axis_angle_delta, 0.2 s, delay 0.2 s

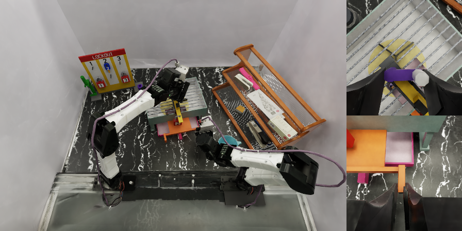R 228 -110 90, 89 20 -42, 22 -98 0, 10. L 393 -3 206, 68 -37 -63, -49 -87 -1, 57. Camera -192 2 962, 51 2 -86, 1 -100 -2

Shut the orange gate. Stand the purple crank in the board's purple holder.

right position: 4.6 1.2 0.1; rotation: 0.98 -0.07 0.21 0.4; gripper: 0.0
left position: 0.0 0.0 3.9; rotation: -0.98 -0.18 0.02 0.6; gripper: 1.6
